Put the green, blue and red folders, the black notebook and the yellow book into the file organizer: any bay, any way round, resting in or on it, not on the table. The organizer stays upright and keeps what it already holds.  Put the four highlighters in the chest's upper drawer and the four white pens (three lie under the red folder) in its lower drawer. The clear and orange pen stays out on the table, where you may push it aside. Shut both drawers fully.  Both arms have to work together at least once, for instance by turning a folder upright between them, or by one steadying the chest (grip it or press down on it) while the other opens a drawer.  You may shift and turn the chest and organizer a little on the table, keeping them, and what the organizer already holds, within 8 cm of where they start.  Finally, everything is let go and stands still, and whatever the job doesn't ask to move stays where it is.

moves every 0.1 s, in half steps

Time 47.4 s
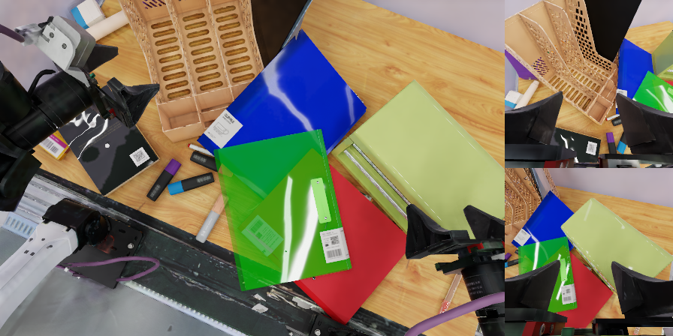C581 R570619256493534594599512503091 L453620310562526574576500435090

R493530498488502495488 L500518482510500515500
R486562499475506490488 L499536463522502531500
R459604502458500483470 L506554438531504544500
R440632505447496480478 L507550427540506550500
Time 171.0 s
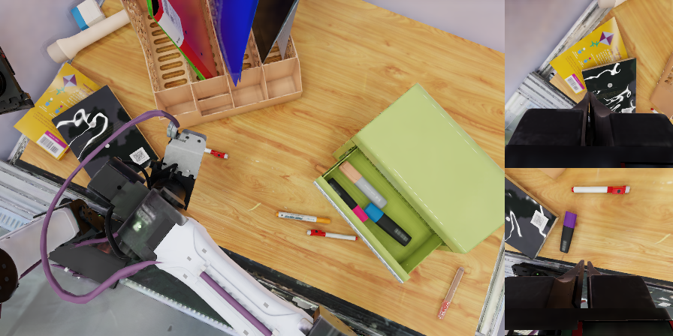C581 R459663263498590544595516472007 L390650306484590540593500538000

R417484542521534511492
R412478546523528514492
R435474544523520511500
R463474536521516508500
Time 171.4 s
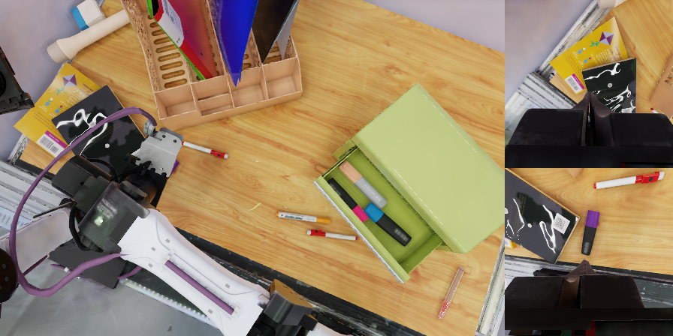C581 R447665266499589545591520464000 L390650306484590540593500538000

R491474526520512504500
R497466530521510505500
R491464535522508507500
R490464533522508507500
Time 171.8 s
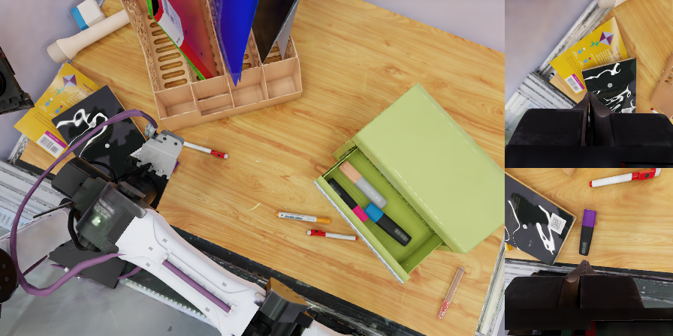C581 R448665266502589546591518462000 L390650306484590540593500538000

R488464532521506508500
R487466528518504508500
R486470520515502508500
R489474512509502508500
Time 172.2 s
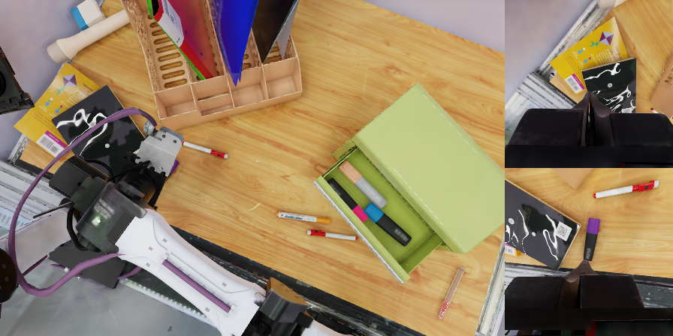C581 R447664269502586552589522461000 L390650306484590540593500538000

R493478504505500506500
R496480498
R499482496
R502490496
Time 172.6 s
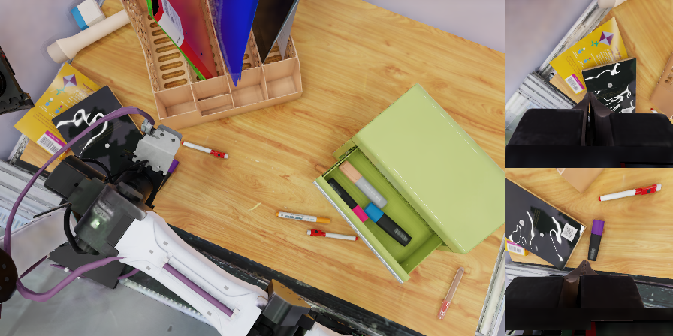C581 R446661270500584554589525461000 L390650306484590540593500538000

R502500496
R502508496
R502512496
R502512496
R502512496
R502512496
R503512497
R503512497
R502510496
R492528509499498499500
R483544523500496503500
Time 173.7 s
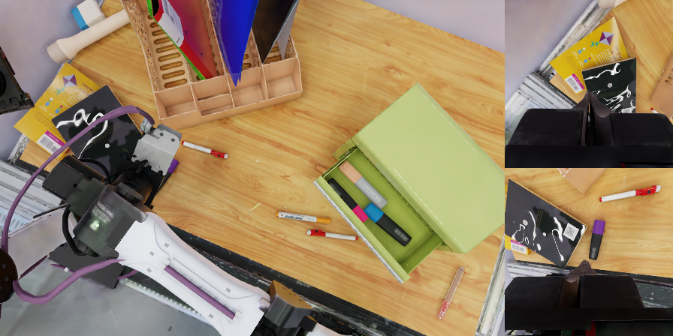C581 R446660270499584554588526461000 L390650306484590540593500538000

R478568538
R474594550
R479610543
R489606539
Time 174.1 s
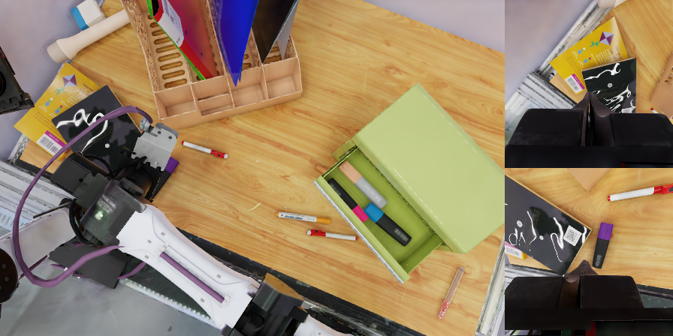C581 R443670273498584554589526463000 L390650306484590540593500538000

R494580529
R499564520
R501558513500498500500
R504552510499498499500
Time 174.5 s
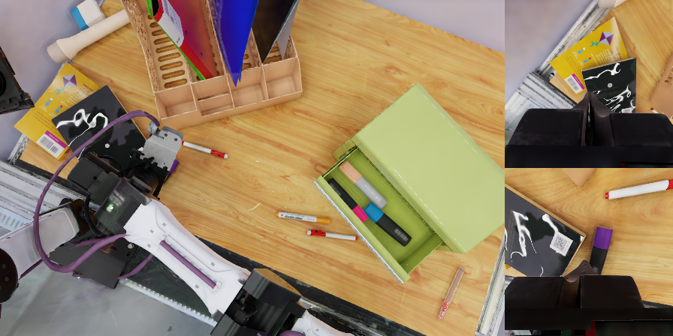C581 R443680274499585553589525463000 L390650306484590540593500538000

R498526515
R498520515
R508518509501500501500
R515518505503500503500
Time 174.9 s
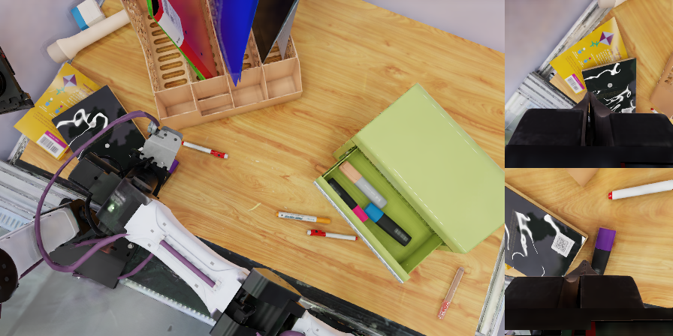C581 R443682274498584554589525463000 L390650306484590540593500538000

R530516495
R536492492504500507500
R548488484503500503500
R553488482
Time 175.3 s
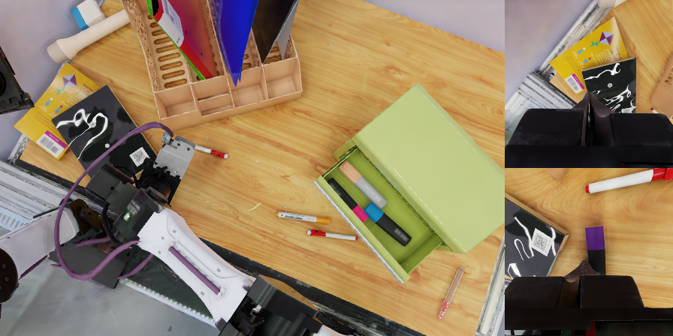C581 R449684270499585553589525463000 L390650306484590540593500538000

R553490482501498501500
R552492483
R539494492500498500500
R526494499499500499500
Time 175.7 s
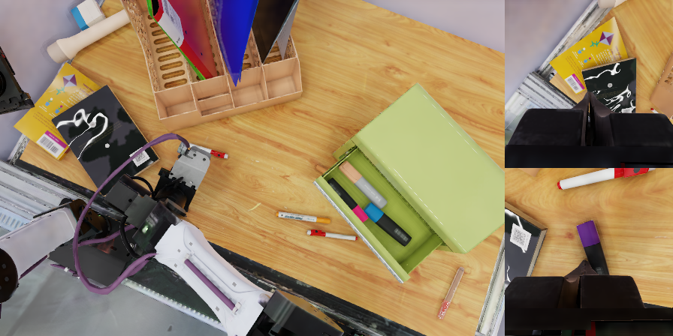C581 R457684266500585553590523463000 L390650306484590540593500538000

R526478499495500494500
R536462489491502487500
R549434467482502473519
R552404451475502463519
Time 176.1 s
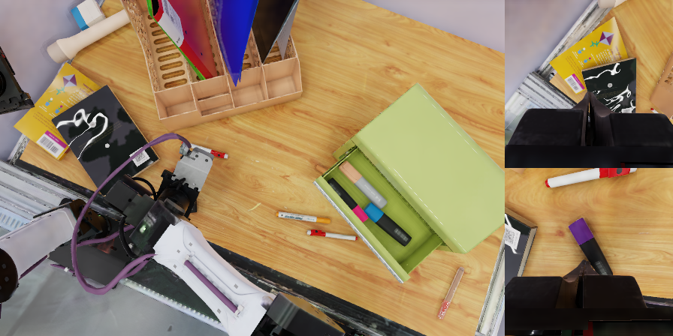C581 R460680263506587549591515462009 L390650306484590540593500538000

R536390444477502462539
R532408437476502458524
R515458444479500465526
R504500459485500471511
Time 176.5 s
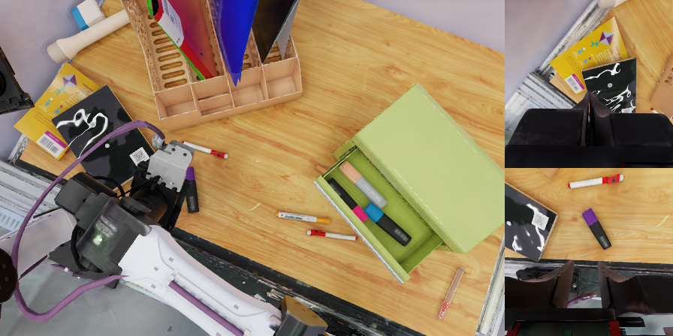C581 R457661259511589545592508462046 L390650306484590540593500538000

R517524477489502475508
R522522491493504483500
R524514497495504486500
R517512501496504490500
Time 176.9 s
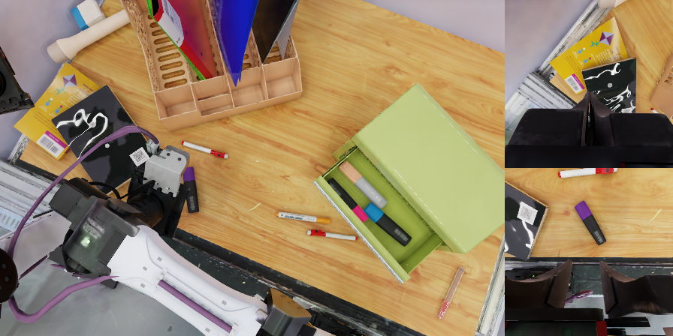C581 R458662256516590541593501462050 L390650306484590540593500538000

R512512505499504493500
R511516506499504493500
R510518505499502493500
R508514503500502494500
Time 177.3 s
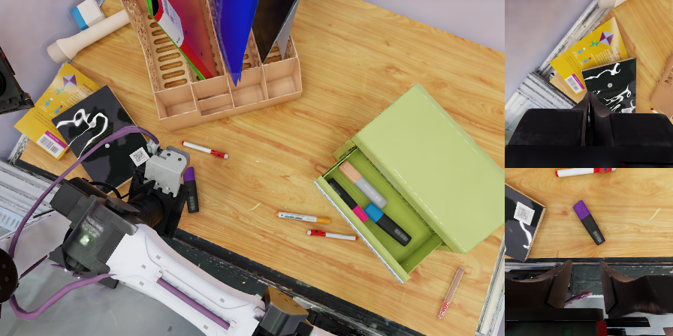C581 R458663256518590540592498462050 L390650306484590540593500538000

R504504504
R501496504
R500494503
R499494501
